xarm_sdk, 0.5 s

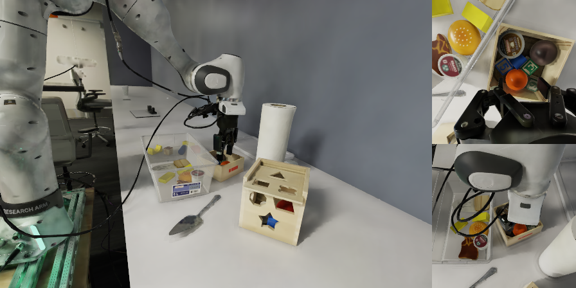R 565 4 73, 0 -1 -100, 84 55 0, 66. Camera 205 -629 374, 43 84 -33, 90 -44 5
arm.set_servo_cartesian([565.3, 3.8, 73.2, -179.7, 0.2, 123.0])
arm.set_gripper_position(646)

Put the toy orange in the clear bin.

arm.set_servo_cartesian([570.2, 0.4, 59.6, -180.1, 0.4, 123.2])
arm.set_gripper_position(651)
